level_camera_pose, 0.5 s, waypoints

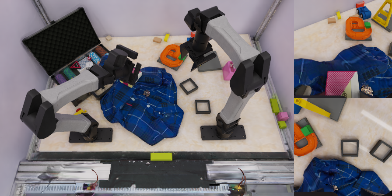R 155 748 583, 0 100 9, 50 7 -86, 74. L -103 816 569, 39 65 65, 85 1 -52, 63. Camera 950, -3 88 48, 100 3 0
R539687396500600509550507414074 L474704392539565565585501448063

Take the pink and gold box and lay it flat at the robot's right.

R539690393503600500549498413074 L499696390566554553563500422048
